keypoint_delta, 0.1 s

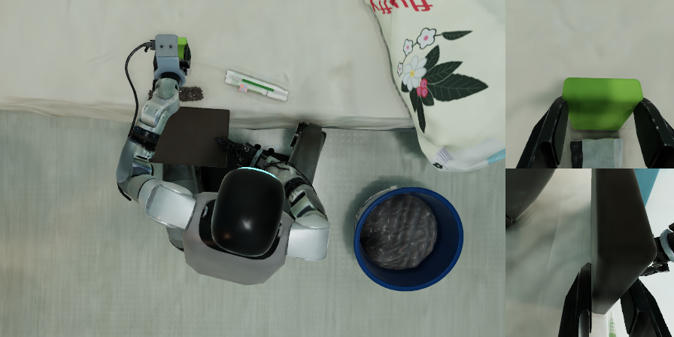R -97 1454 27, -87 4 49, -1 -100 6, 20. L -200 1371 254, 2 59 81, 100 1 -3, 50. Camera 1895, -1 100 -3, 100 1 0

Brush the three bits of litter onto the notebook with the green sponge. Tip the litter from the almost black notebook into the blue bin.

R496500499498481498498521496 L496498503457498502538498499
